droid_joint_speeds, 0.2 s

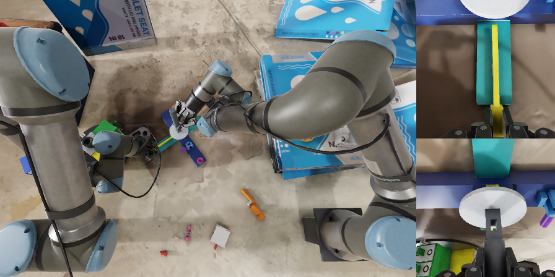R joints -41 -145 -91 -19 134 110, 425 125 115, -41 57 -71, -81 -58 0, 24. L joints -91 -138 -151 30 78 51, 335 248 37, 19 -24 -95, -81 -59 -1, 13. Camera 75 7 945, 33 -1 -94, -1 -100 1

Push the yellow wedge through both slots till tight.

[0.00, -0.02, 0.01, 0.02, 0.00, 0.00, 1.00, 0.00, 0.00, 0.00, 0.00, 0.00, 0.00, 1.00]
